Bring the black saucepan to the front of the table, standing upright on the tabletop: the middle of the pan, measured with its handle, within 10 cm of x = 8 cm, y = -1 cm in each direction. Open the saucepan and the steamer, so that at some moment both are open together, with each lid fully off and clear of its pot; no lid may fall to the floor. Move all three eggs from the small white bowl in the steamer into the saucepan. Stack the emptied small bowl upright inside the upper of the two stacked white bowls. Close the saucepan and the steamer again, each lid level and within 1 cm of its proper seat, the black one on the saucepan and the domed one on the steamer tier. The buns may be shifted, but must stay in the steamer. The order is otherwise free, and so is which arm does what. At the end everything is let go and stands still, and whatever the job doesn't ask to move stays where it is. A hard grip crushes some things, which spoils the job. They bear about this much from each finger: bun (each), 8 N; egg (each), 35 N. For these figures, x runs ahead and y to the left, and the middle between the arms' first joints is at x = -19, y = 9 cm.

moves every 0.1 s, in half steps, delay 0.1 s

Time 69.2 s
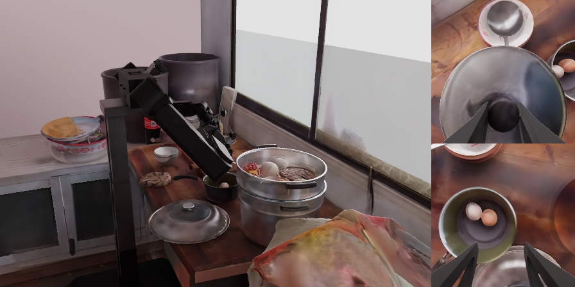C521 R514682679538590521559495419054e509641599 L506675751552585489478501403034e416642798

R506428431480474479500e540384458
R506424436480470479500
R500430431479474483500
R498432428479476483500
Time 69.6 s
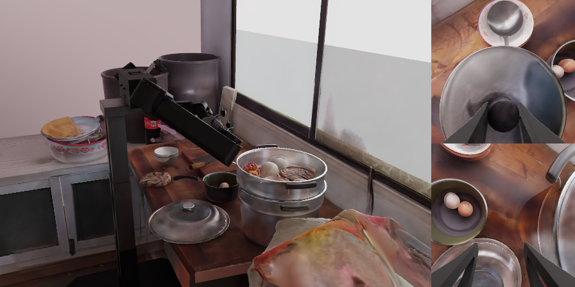C521 R517667665548587516570473434054e514620589 L506675751552585489478501403034e416642798

R505426433480474479500e482400431
R515430420483476484500e455390407
R521434409482478491500
R532450409489490496520
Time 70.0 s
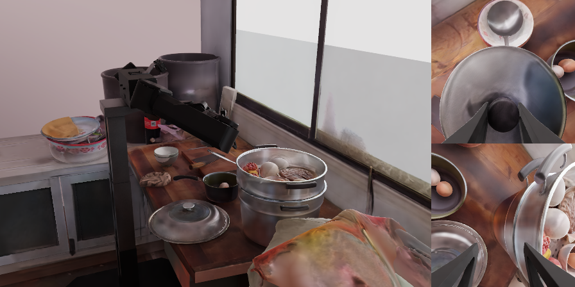C521 R518655650554583513577456454054e508602573 L506675751552585489478501403034e416642798

R539462429498496499520
R541476441499496504513
R536484454
R543488452500508504500
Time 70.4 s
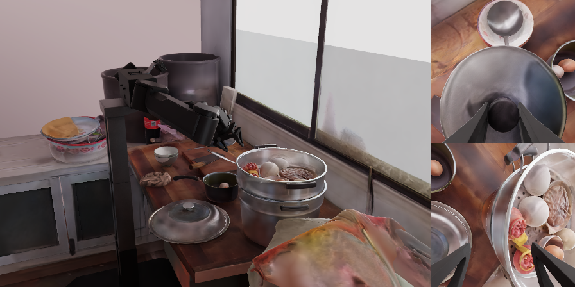C521 R523649637552584513581456462072e491589556 L506675751552585489478501403034e416642798

R542498454504500512500
R562492430504508510500
R551492443501512507500
R546498454503510510500
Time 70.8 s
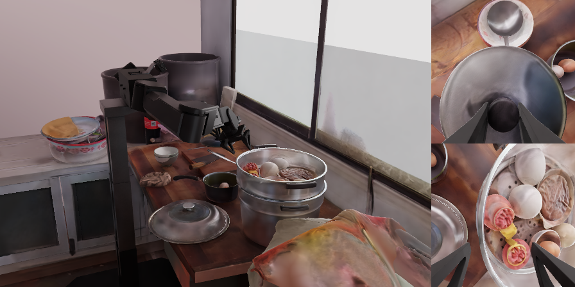C521 R530649627546588514584463461072e482585550 L506675751552585489478501403034e416642798

R545502458507504516500
R562500436505510515500
R554496446503512508500
R549498453504510510500
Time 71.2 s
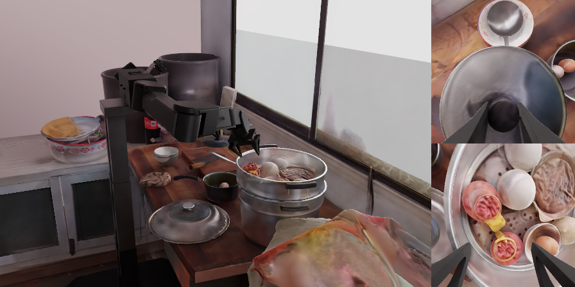C521 R537650619536592515587472460072e478584549 L506675751552585489478501403034e416642798

R545502451506504517500
R562500436507510516500
R553496454505512509500
R547498463505508509500
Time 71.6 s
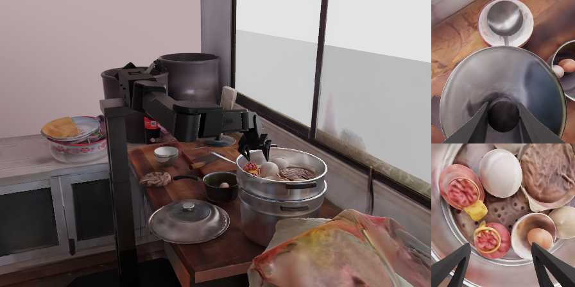C521 R544651609527595517588483456072e478584548 L506675751552585489478501403034e416642798

R540500469506502513500
R551500464504506512500
R546498475505504509500
R537496489506502507500
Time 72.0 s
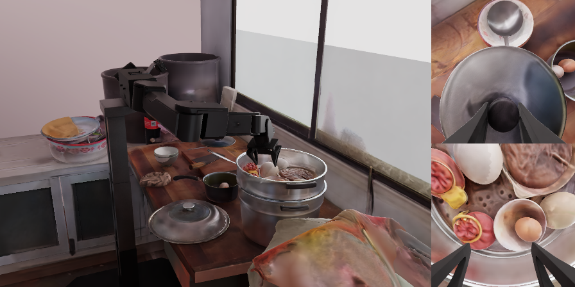C521 R550652600519596518589491454072e480584549 L506675751552585489478501403034e416642798

R530496495506502507500
R528496500505500504500
R525498503505500504500
R521498506
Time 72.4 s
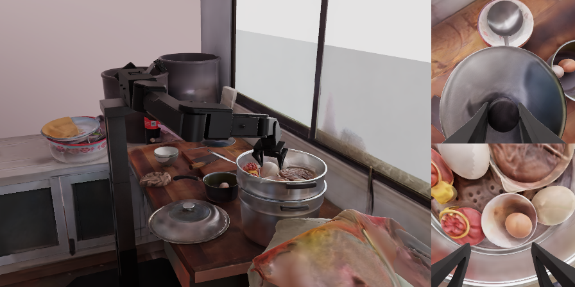C521 R554652596515597520588496453072e482585551 L506675751552585489478501403034e416642798

R519498506503500503500
R519498507
R520498508505500504500e520514510
R514498512e516514509
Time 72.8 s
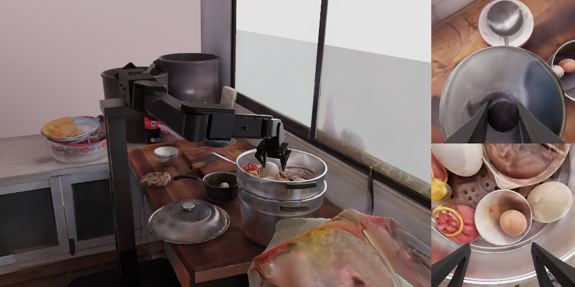C521 R556652593513597520588498452072e484585551 L506675751552585489478501403034e416642798

R509504516
R504506517
R503504519
R503504519
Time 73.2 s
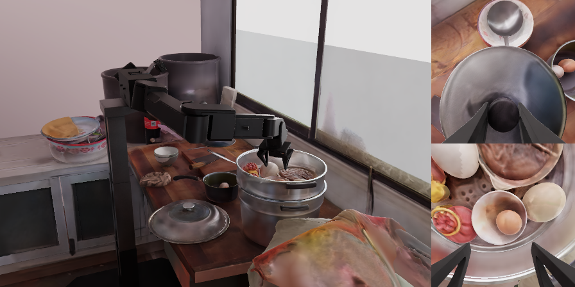C521 R557651592513597521587498451072e484586552 L506675751552585489478501403034e416642798

R503504520
R502504516
R501502507
hold
